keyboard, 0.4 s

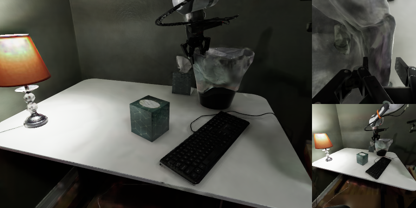R 195 209 910, 20 98 5, -94 21 -28, 48. Camera 451, 0 43 90, 100 0 0

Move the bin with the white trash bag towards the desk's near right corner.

> d1 f7 x40
